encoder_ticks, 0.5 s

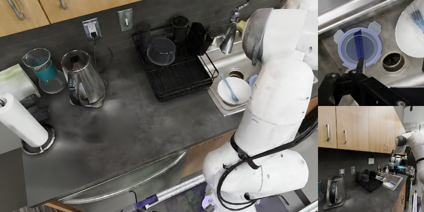R joints -24 23 -32 -118 30 138 -52, 355 -481 242, 12 3 -99, 42 91 8, 83. Camera -47 284 1070, 47 -21 -86, -42 -91 -1
1773,2311,1681,701,2391,3617,1458,83

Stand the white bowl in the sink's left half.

1848,2202,1624,598,2300,3718,1581,89
